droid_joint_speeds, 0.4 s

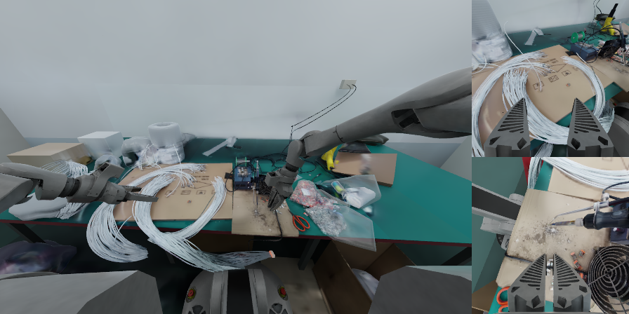R joints 45 -40 -147 -94 49 -9 46, 350 -175 34, -5 25 -97, 98 20 0, 17. L joints 96 54 -43 -119 -25 59 -57, 333 419 144, 61 -36 -71, -50 -87 0, 119. Base. Camera -129 24 586, 88 -2 -47, -2 -100 1

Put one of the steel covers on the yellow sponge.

[-0.02, 0.00, 0.01, 0.03, -0.01, 0.04, -0.01, 0.87, 0.00, 0.00, 0.00, 0.00, 0.00, 0.00, 0.00, 0.01, 0.000, 0.000, 0.000]
